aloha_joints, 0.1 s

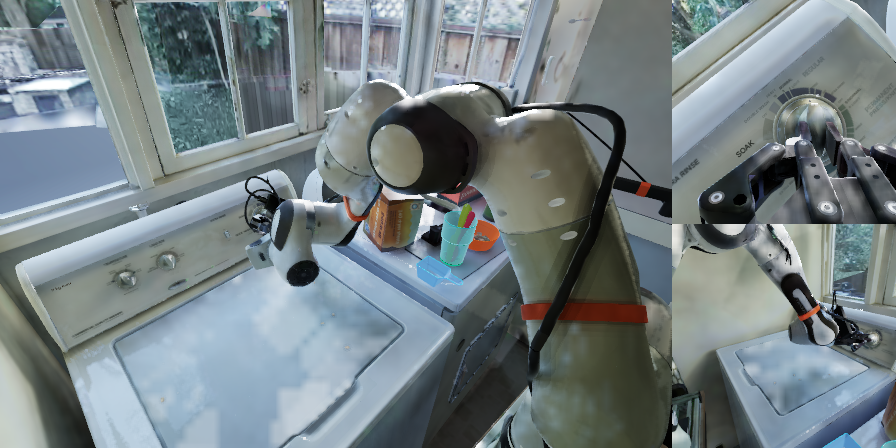R joints 8 35 0 -109 -149 134 15, 784 47 112, 95 -24 -19, -30 -78 -54, 19. Camera 1 393 652, 66 -50 -56, -61 -80 0
[0.147, 0.609, 0.001, -1.895, -2.596, 2.333, 0.261, 0.21]

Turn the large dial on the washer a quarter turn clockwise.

[0.117, 0.607, 0.042, -1.837, -2.344, 2.422, 0.314, 0.00]
